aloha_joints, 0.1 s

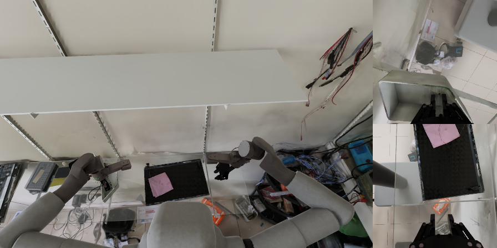R joints 123 70 -114 -115 44 39 68, 343 -181 134, 1 43 -90, 100 -3 0, 25. L joints -125 73 134 -108 -21 51 -71, 362 370 22, -1 0 -100, -92 -40 1, 12. Camera -56 -5 1047, 62 -4 -78, -6 -100 0
[-2.185, 1.277, 2.339, -1.885, -0.371, 0.892, -1.233, 0.17, 2.139, 1.221, -1.996, -2.011, 0.775, 0.674, 1.184, 0.36]

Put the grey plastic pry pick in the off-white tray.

[-2.262, 1.277, 2.338, -1.897, -0.334, 0.912, -1.328, 0.18, 2.139, 1.221, -1.996, -2.011, 0.775, 0.674, 1.184, 0.37]
